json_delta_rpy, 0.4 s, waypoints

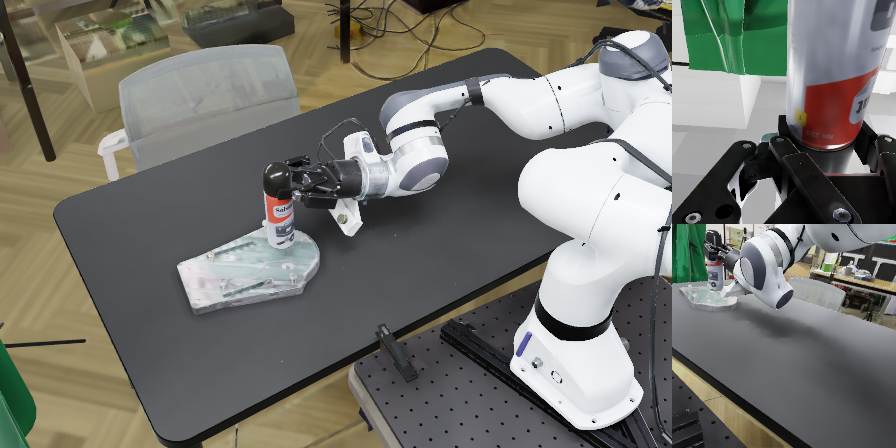R 447 317 212, 1 96 27, -100 2 -1, 52. Camera -455 654 1063, 63 -32 -70, -46 -89 0

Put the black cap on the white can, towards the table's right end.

{"arm": {"position": {"x": 14.4, "y": -161.5, "z": 8.4}, "rotation": {"roll": -0.1, "pitch": -0.3, "yaw": -12.3}, "grip": 0.13}}
